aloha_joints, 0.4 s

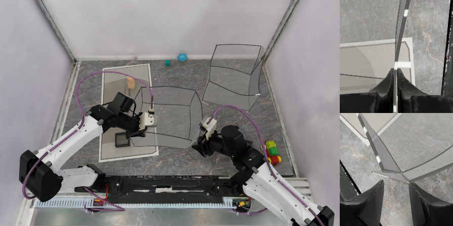R joints 38 34 26 -21 -17 -1, 157 -117 140, 47 75 -47, 80 -58 -13, 37. L joints -33 69 56 -49 32 45, 184 104 149, 4 -66 -75, -100 -7 1, 2. Camera -167 -24 966, 49 2 -87, 3 -100 -1
[-0.578, 1.200, 0.973, -0.858, 0.551, 0.784, 0.03, 0.661, 0.587, 0.445, -0.374, -0.299, -0.022, 0.43]

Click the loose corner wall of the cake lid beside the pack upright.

[-0.578, 1.200, 0.973, -0.858, 0.551, 0.784, 0.00, 0.749, 0.576, 0.449, -0.301, -0.046, 0.128, 0.44]
